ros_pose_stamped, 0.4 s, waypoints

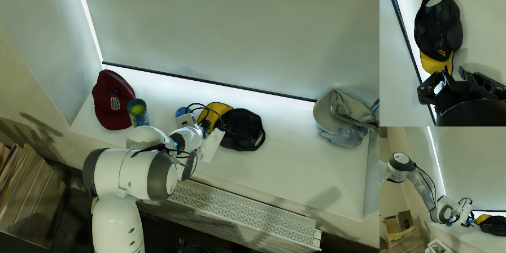R 626 -218 40, 52 -33 -79, -66 42 -62, 40. Camera 6 -155 1282, 46 0 -89, 0 -100 0
pose: {position: {x: 0.6260, y: -0.2183, z: 0.0398}, orientation: {x: -0.454, y: 0.829, z: -0.286, w: 0.159}}
gripper: {position: 0.0399}

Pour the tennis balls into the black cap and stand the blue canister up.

pose: {position: {x: 0.6245, y: -0.2167, z: 0.0413}, orientation: {x: -0.457, y: 0.828, z: -0.285, w: 0.159}}
gripper: {position: 0.0398}
